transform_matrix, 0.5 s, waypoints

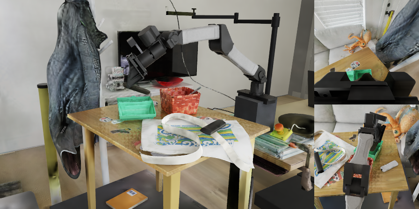R 652 -90 118, 74 -33 -58, -40 -92 0, 35. Camera 1140 924 367, -50 -82 -28, -85 52 0
matrix: 0.536 -0.401 0.743 0.652 -0.233 -0.916 -0.327 -0.090 0.812 0.002 -0.584 0.118; gripper: 0.035

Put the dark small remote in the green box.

matrix: 0.504 -0.372 0.779 0.662 -0.210 -0.928 -0.308 -0.084 0.838 -0.008 -0.546 0.087; gripper: 0.000
